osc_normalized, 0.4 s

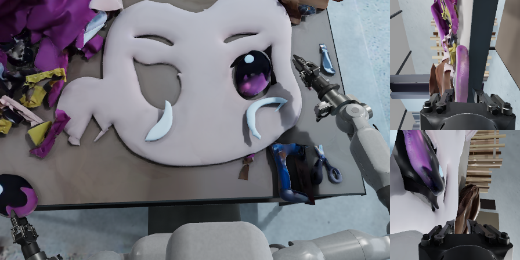R 688 -400 129, 88 42 -23, 18 16 97, 26. L 170 632 9, 86 50 -5, -5 -3 -100, 38. Camera 120 -5 1076, 30 -1 -95, -3 -100 0

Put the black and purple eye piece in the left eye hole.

[0.000, 0.000, 0.000, 0.000, 0.000, 0.000, 0.39, -0.003, -0.002, 0.012, -0.005, -0.004, -0.005, 1.00]
